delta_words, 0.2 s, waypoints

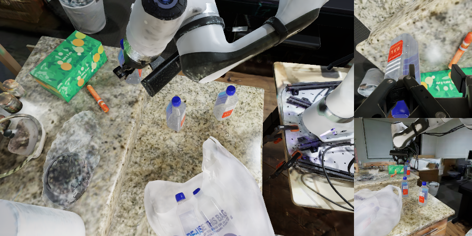R -129 543 428, -33 89 31, -67 1 -74, 54. Camera 808, 1 90 44, 100 -1 0

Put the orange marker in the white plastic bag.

R left 37 down 27 near 29 tipaway 3 cw 3 tipleft 4 close 5
